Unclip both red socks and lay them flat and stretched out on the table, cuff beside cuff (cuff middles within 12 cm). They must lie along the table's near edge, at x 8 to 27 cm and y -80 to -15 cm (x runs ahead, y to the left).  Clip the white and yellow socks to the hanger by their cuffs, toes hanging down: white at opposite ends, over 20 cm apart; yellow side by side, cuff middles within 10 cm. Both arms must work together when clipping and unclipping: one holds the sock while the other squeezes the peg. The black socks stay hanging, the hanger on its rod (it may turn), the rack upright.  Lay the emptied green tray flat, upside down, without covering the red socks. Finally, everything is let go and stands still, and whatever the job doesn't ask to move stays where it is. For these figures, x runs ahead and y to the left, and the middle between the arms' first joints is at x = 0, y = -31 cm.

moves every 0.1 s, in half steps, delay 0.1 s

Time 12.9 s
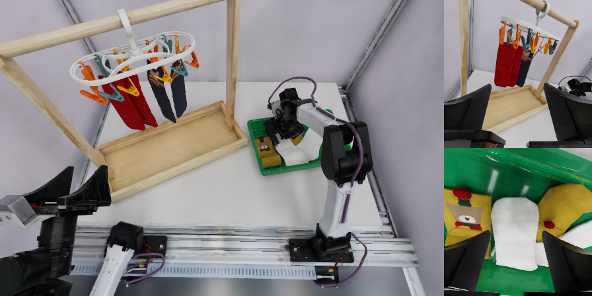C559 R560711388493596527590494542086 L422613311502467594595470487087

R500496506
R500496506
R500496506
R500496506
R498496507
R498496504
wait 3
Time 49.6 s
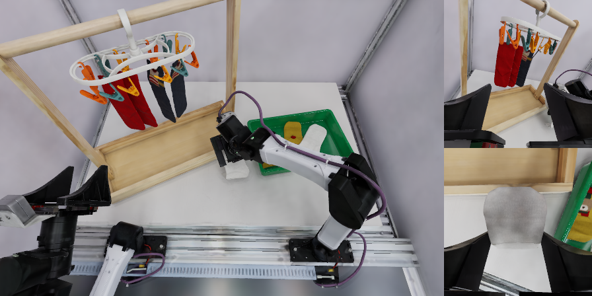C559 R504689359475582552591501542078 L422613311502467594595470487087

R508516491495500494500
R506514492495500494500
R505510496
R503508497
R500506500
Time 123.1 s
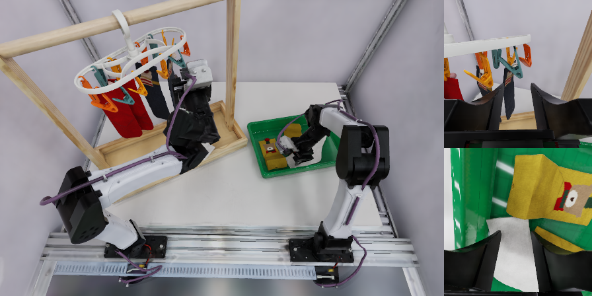C559 R566711365454587480461501592044 L473608377471473592595502530042

R572470488464528495468
R555472490472522495478
R545470488475520495486
R538472486480516496488
R533472492485514495494
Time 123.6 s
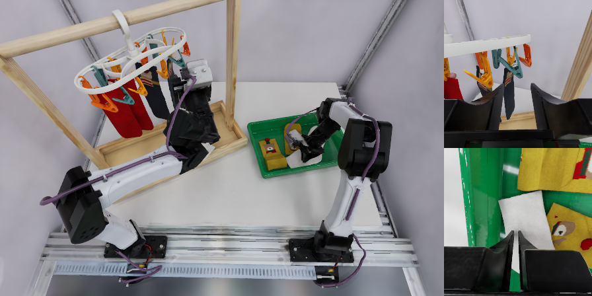C559 R576711363453583469472519594000 L473608377471473592595502530042

R533478495492512497500
R533480498495508497500
R530482501499506498500
R525484505
R524484506
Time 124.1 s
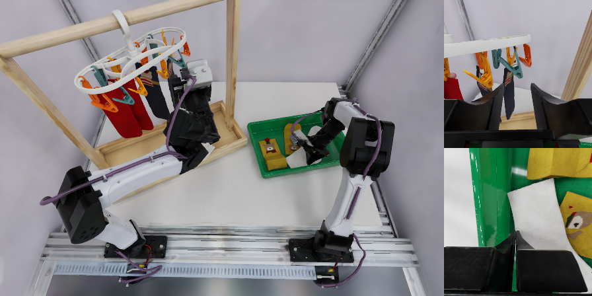C559 R580711360453581466476525594000 L473608377471473592595502530042

R522486507
R524488506
R524488503
R520488504
R514486504
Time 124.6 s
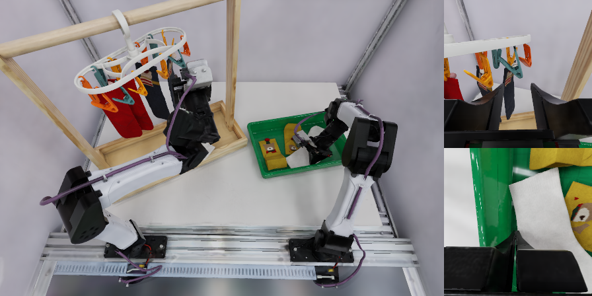C559 R583712360453582467477525594000 L473608377471473592595502530042

R510486505
R507486505
R507486505
R507486505
R507486505
R507486505
R504488507
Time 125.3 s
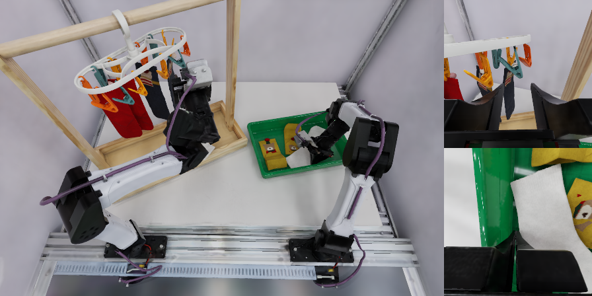C559 R584712360453581467477525594000 L473608377471473592595502530042

R502490509
R501492507
R500494503
hold
hold
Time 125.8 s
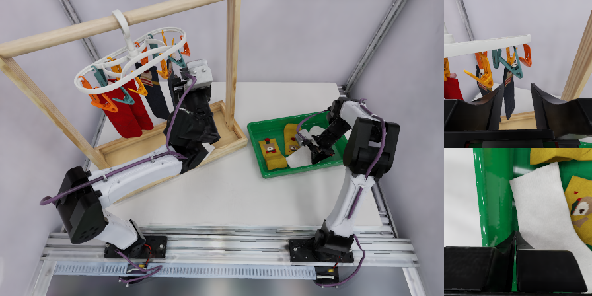C559 R584711360453582467477524594000 L473608377471473592595502530042

hold
R502502496
R503506492
R505506490
R505512490
R505516493
R503520495
R502522499
R503520500
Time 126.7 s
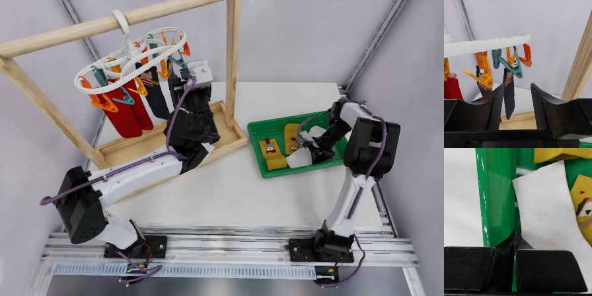C559 R584712359452581466477525594000 L473608377471473592595502530042

R503516500
R503514500
R502512499
R502512499
R502512499
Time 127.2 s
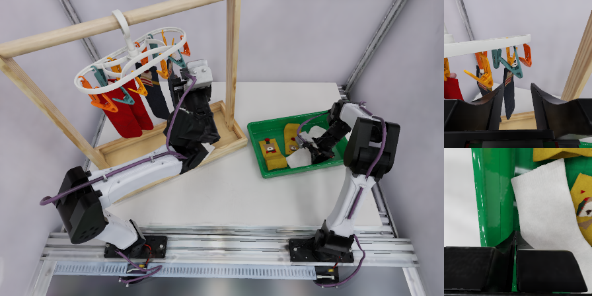C559 R585713359453582467477524594000 L473608377471473592595502530042

R502510499
R502506499
R502506499
R502506499
R502506499
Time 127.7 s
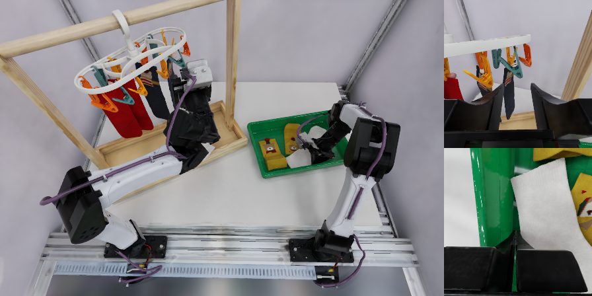C559 R585713359453582468477524594000 L473608377471473592595502530042

R502506499
R502506499
R500504503
R499504508
R496504514
R496504520
R494502524
R492502528
R491502529
R488502526
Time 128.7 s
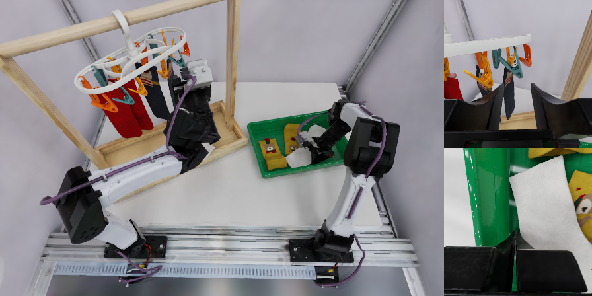C559 R585713362453583469477522595000 L473608377471473592595502530042

R487502519
R486502512
R485484507
R484464506
R464458510503496503528
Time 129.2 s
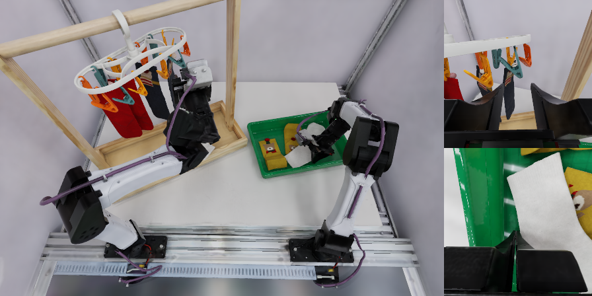C559 R586712364453583470477521595000 L473608377471473592595502530042

R444456509510492505528
R428456512517488507540
R427456516523488509532
R433460521525492510525
R450472519519496510510
